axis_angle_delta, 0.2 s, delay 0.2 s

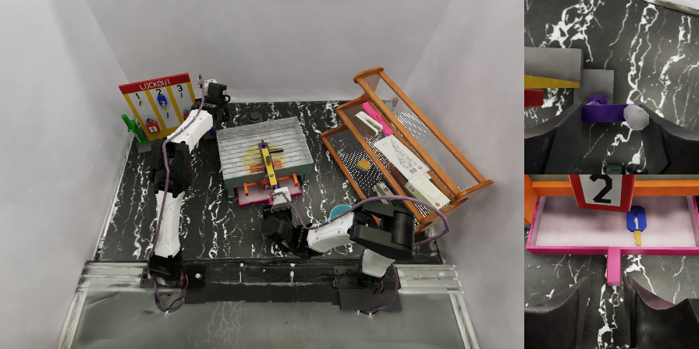R 220 -15 53, 91 23 -35, 23 -97 -3, 36. L 591 216 101, 72 25 -64, 31 -95 -2, 57. Camera -192 2 962, 51 2 -86, 1 -100 -2

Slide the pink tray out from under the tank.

right position: -0.3 -0.6 -0.4; rotation: -0.82 -0.24 -0.52 1.9; gripper: 3.6
left gripper: 1.6
